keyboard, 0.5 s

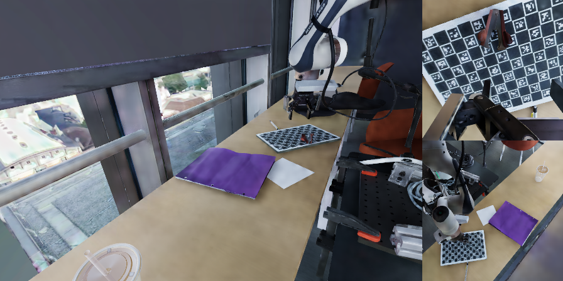R 351 315 846, -4 100 9, -100 -4 5, 68. Camera 414, -4 42 91, 100 9 0

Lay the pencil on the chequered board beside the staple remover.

> a25 f1 w69 i3 q2 x1
